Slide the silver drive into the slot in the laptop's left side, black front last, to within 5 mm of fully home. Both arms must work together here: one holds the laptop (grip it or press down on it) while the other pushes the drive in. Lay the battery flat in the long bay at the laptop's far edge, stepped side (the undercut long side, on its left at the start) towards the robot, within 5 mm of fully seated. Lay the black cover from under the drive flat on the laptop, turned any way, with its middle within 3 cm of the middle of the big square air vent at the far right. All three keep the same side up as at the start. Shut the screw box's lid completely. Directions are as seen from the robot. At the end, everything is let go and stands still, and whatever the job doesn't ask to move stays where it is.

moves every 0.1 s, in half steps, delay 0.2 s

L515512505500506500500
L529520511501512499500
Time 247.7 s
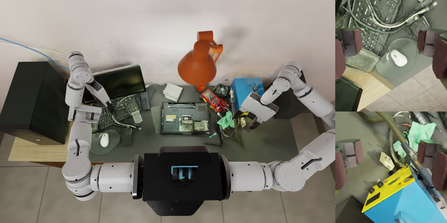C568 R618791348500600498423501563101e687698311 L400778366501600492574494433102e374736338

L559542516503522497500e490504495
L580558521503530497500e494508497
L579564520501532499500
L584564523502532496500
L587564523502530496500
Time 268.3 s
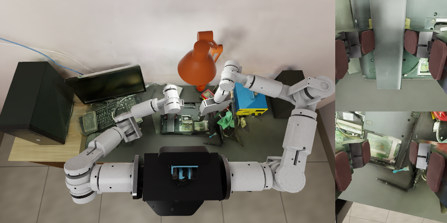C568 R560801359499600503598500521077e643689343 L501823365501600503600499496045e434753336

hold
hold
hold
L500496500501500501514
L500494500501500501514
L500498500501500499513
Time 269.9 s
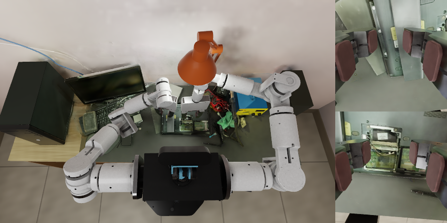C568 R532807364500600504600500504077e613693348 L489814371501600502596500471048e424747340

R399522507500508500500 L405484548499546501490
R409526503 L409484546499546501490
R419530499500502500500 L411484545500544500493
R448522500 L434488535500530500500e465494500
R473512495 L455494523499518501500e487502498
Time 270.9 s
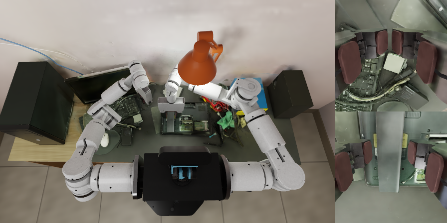C568 R501815366500600505600500497072e581702344 L457809387501600500562500421020e400740344

R499508496500502500500
R497518494500504500500
R497528494500504500500
R499534493
R499524496
R501514499
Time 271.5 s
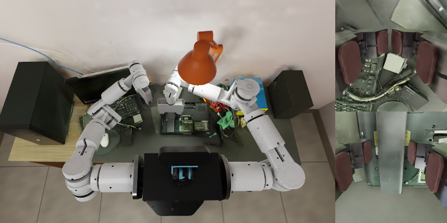C568 R500819365500600504600500494072e580704344 L457809387501600500562500421020e400740344

R499508499499502499491e497522500
R500506500499502499491e497522500
R496506496499500501495
R500504497
R500504500500500500496
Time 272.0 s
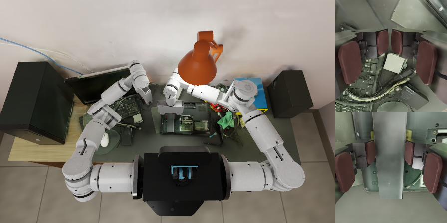C568 R500823365501600504600499494059e580709344 L457809387501600500562500421020e400740344

R501504501
R500504500
R500504500500500500496
Re503516500
R499502499500500500509e503516500
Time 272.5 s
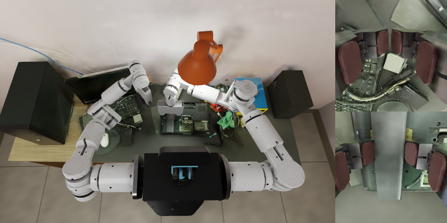C568 R500824365501600504600500494048e580709344 L457809387501600500562500421020e400740344

R497500497
hold
hold
R500500500500500500505
hold
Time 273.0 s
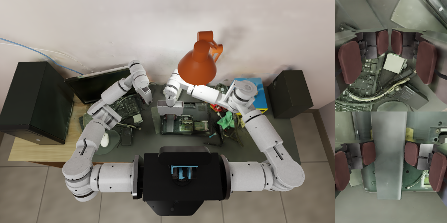C568 R500824365501600504600500494045e580711344 L457809387501600500562500421020e400740344

hold
R500496500
R500494500
R500486500
R500478500
R501476504500494500500
R504476507500490500500 Le511510498
R512484516501474499500 Le511510498
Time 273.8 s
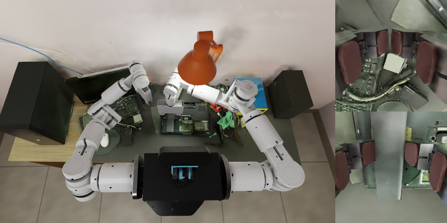C568 R500822364501600503600499495045e580710344 L457809387501600500562500421020e400740344

R518494525501458499500e520506506
R522498529500454500500e524512508 L501502501500504500500
R520498528500454500500 L506502503501506499500
R523500528501454499500 L514502506502514496517
R523502528501452499500 L521502508502522496517
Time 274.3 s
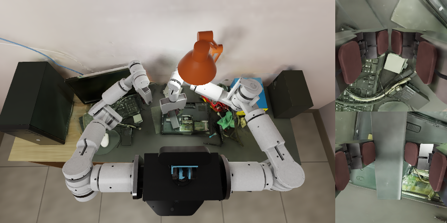C568 R504818370500600504596498529045e584709345 L457809387501600500560500420020e401740344

R522502529501454499500 L525504509503526494522
R520500528501454499500 L528506509504528493523
R522500526500454500500 L529506508503528492522e507512496
R523500528500454500500 L529506508502528493520e510512496
R523500530501454499500 L535506505503526492519
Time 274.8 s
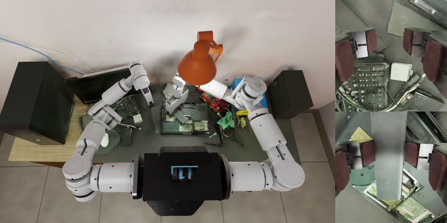C568 R510819377499600505572498570045e589709347 L464810389507600502540499408062e401741344

R522500529501454499500 L539504504503526492517
R523500528501454499500 L540506501503526492514
R523500528501454499500 L541506503503524492511
R522502529501454499500 L542504499502518493506
R522504529500454497500e508510503 L543504496502514493507
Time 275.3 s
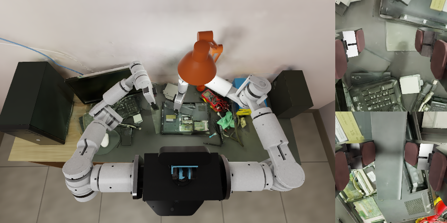C568 R515819384498600505532496595045e593709348 L474811391516599503515500401097e402742344

R515510519499470499500e504514502 L543504493500514492500
R504518507499488501500 L541504491500512492500
R504514502 L538504491502510493500
R501506499 L536504491500508494500
L526502495500506497500
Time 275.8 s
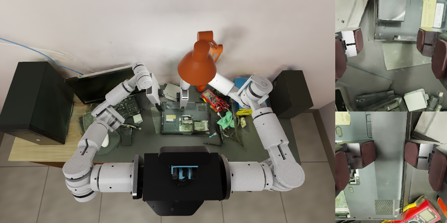C568 R520821390498600505504496600045e595710348 L486812390523597501502501400102e405743343

L514502498500504497500
L507502499
hold
hold
hold
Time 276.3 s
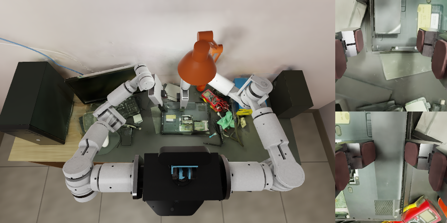C568 R520821390498600504504496600045e595711349 L491812388526596500497501400102e406744343

R501504501
R504506504
R504508504
R506512503
R504512502
R501510501
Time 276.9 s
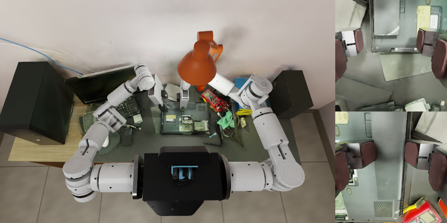C568 R520822390497600504504496600045e595711349 L491812388527596500497501400102e406744343

R500506500
hold
hold
hold
hold
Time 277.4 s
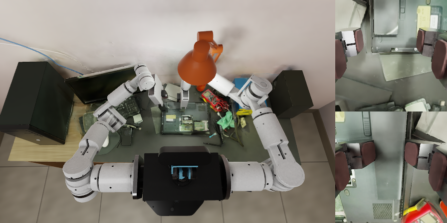C568 R520824390497600504504496600045e596712349 L492812388527596500497501400102e406744343

hold
R500502500
R500504500
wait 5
R500504500
hold
hold
hold
hold
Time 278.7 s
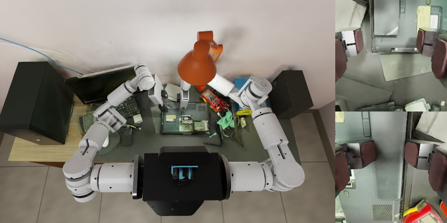C568 R520825390497600504504496600045e596713349 L492812388527596500497501400102e406744343

R500498500
R500496500
R504498502
R507500504
R508500506
R510500505
R508500503
R507500504
R504500502
hold
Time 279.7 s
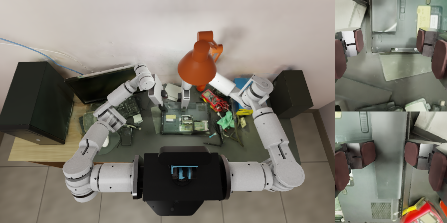C568 R522825391497600504504496600045e597713349 L492812388527596500497501400102e406744343

hold
hold
R501500501500498500509
R500498500500498500509
R500498500500500500507
R500498500500500500508
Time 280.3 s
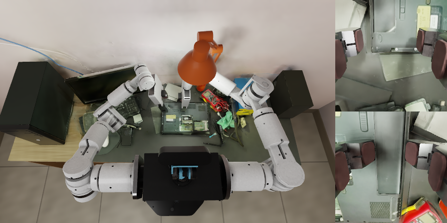C568 R522825392497600504503496600049e598713349 L492812388527596500497501400102e406744343

R500498500500500500511
R500496500500500500509
R497484500
R496472498
R494468500
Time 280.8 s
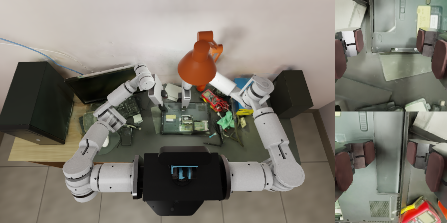C568 R523824392497600504503496600065e598712349 L492812388527596500497501400102e406744343

R496468501
R497482500
R499494501
hold
hold
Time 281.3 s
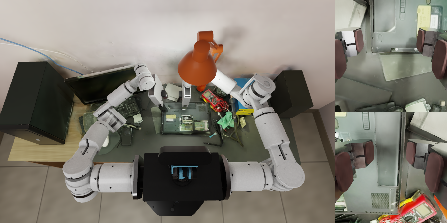C568 R523818392498600504503496600064e597709349 L492812388527596500497501400102e406744343

hold
R501498510506506500495 L497500514504504502494
R504496521510512499495 L495500527508508503494
R510494543516522499485 L494504549517512506481
R515492560521532499485 L493504572524518511482
R518494566524534499483 L492506579524520511479
R517498569526534498483 L492506582525520509478
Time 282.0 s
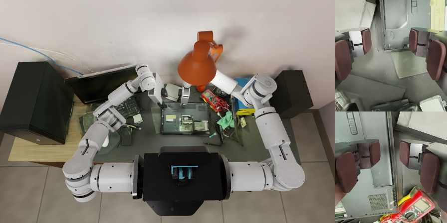C568 R523817398499599514517487598042e598708349 L490814396523597507489510401075e407743344

R516518561520526498490 L489504582527518511477e511514495
R512536554513516499493 L489506582527520511479e514522492
R510542540506508500500 L495518573520516506489
R506544524 L492528573515512505492
R505534514 L491532558510506505505
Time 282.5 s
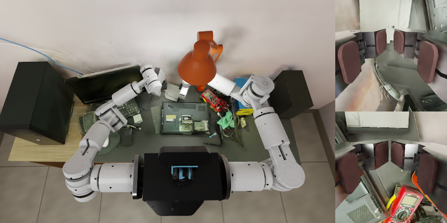C568 R528820416505595531540469586015e597708349 L488815419518595527468532411020e410743344

R503522509 L493534539e521514494
R501510504 L495534535e526514492
L499534531
L498524524
Re500512500 L498516515
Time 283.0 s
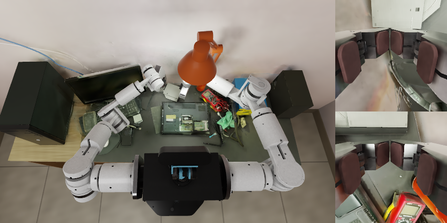C568 R528826419505595531541470586015e596712349 L486823433517593532464536414016e413745343

Re500512500 L498506507
hold
hold
hold
hold
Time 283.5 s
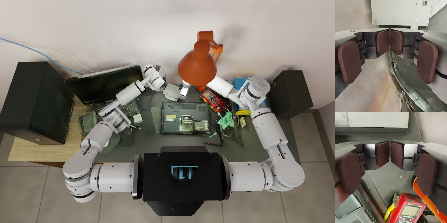C568 R528827419505595531540469586015e596713349 L486827435516593531464535414016e414744343

hold
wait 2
R500510503 L500510503
R500520503 L500520506
R499528501 L498526504500502500500
R497532500 L500530503
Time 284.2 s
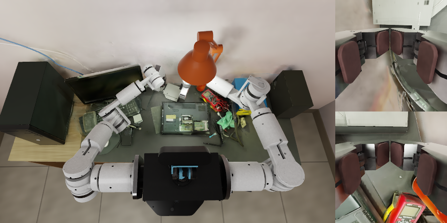C568 R529828420505595531540469586015e595714348 L486828436517593532464536414016e414745343

R497524500 L500524500
R497516500 L501516499
R496506501 L504506499
R494502500 L504502496
R493500501 L506500497e511508495
